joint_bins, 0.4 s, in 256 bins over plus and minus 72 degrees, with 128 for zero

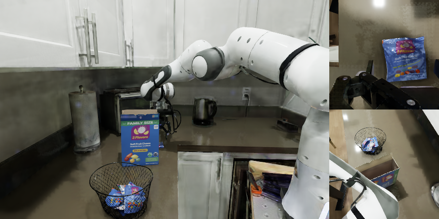R joints -31 68 -7 -55 13 111 29, 610 -396 33, -11 21 -97, 93 37 -2, 88. Camera 204 519 447, 36 -90 -23, -93 -37 0

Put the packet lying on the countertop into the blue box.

128 129 129 126 128 131 128 255
